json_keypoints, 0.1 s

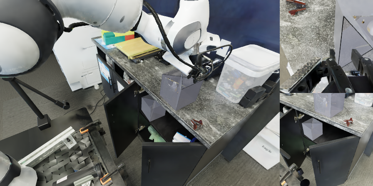R 781 -25 582, 30 0 -95, 1 100 0, 35. Camera 291 -361 984, 39 63 -67, 85 -52 0
{"arm": {"points": [745.3, -25.3, 696.7, 781.3, -52.8, 582.2, 781.6, 2.3, 582.3]}}

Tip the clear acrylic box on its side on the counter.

{"arm": {"points": [746.8, -25.1, 692.5, 782.6, -52.3, 578.0, 783.2, 2.2, 578.2]}}
